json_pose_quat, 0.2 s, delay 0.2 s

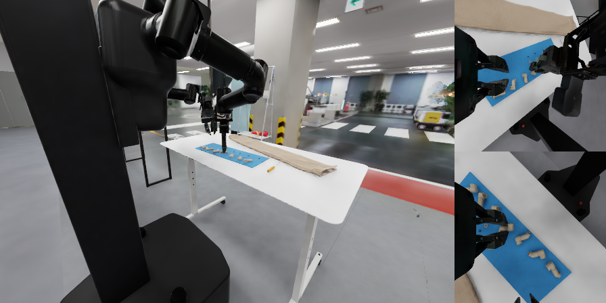R 383 -3 26, 0 0 -100, 67 75 0, 15. L 410 138 105, -14 -48 -87, -89 43 -10, 19. Camera -281 -703 361, 66 67 -33, 71 -70 0
{"right": {"position": [0.383, -0.003, 0.026], "rotation": [0.002, 0.357, 0.934, 0.001], "gripper": 0.015}, "left": {"position": [0.410, 0.138, 0.105], "rotation": [0.189, 0.502, -0.826, 0.176], "gripper": 0.019}}

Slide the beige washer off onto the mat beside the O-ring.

{"right": {"position": [0.382, -0.003, 0.023], "rotation": [0.002, 0.356, 0.934, 0.001], "gripper": 0.030}, "left": {"rotation": [0.189, 0.502, -0.825, 0.175]}}
